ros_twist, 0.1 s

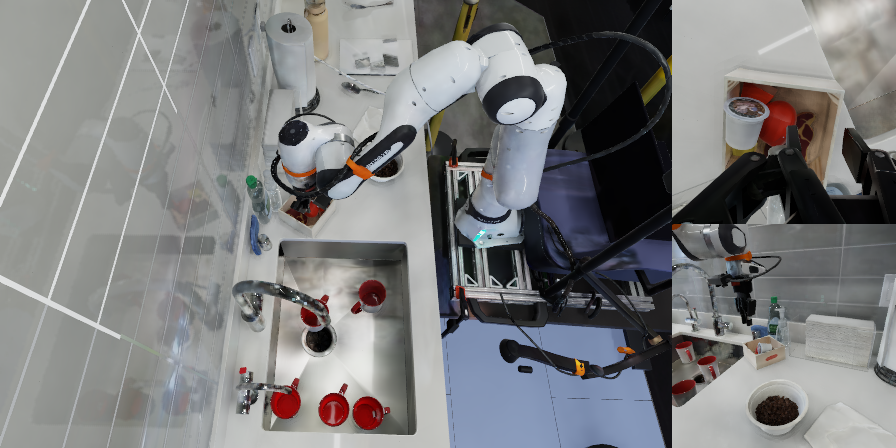R 533 53 161, -7 -4 -100, 42 91 -7, 35. Camera 419 673 1262, 3 -45 -89, -100 -7 0

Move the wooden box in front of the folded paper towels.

twist: {linear: {x: 0.051, y: 0.006, z: -0.065}, angular: {x: 0.04, y: -0.09, z: -0.07}}
gripper: {position: 0.035}
